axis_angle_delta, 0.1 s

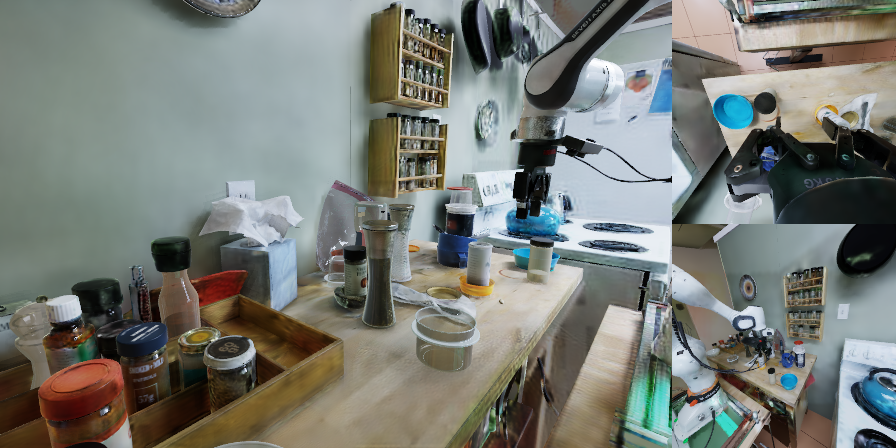R 304 -147 171, 3 3 -100, 9 99 4, 72. Camera 79 723 301, 68 -70 -19, -72 -70 0

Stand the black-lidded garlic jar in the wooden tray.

position: -0.9 -3.8 -1.1; rotation: -0.33 0.37 -0.87 5.2; gripper: 7.2
